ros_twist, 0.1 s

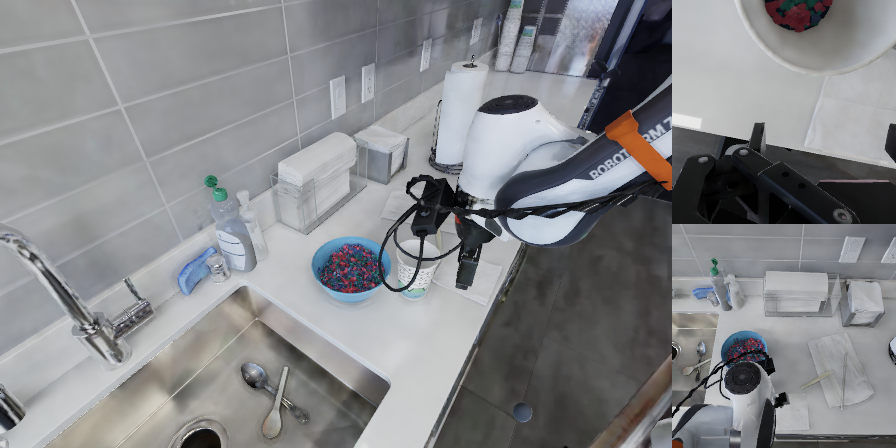R 408 68 87, 1 -7 -100, 57 -82 6, 88. Camera 156 507 584, 67 -39 -63, -53 -85 -4

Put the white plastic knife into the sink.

twist: {linear: {x: -0.024, y: 0.025, z: 0.043}, angular: {x: -0.27, y: -0.02, z: 0.65}}
gripper: {position: 0.088}
